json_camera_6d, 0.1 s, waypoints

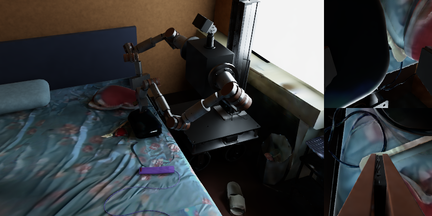R -144 -96 2161, 10 90 43, -84 31 -45, 0. L -154 -8 2067, -18 48 86, -30 -86 41, 72. Camera 1290, 0 -83 -56
{"right": {"position": [-0.144, -0.096, 2.161], "rotation": [0.536, 0.321, -0.781, -0.839, 0.308, -0.449], "gripper": 0.000}, "left": {"position": [-0.154, -0.008, 2.067], "rotation": [-0.937, 0.178, -0.299, -0.296, -0.861, 0.414], "gripper": 0.072}}

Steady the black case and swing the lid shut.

{"right": {"position": [-0.144, -0.096, 2.160], "rotation": [0.532, 0.327, -0.781, -0.842, 0.306, -0.445], "gripper": 0.000}, "left": {"position": [-0.154, -0.010, 2.065], "rotation": [-0.940, 0.173, -0.295, -0.287, -0.867, 0.407], "gripper": 0.072}}
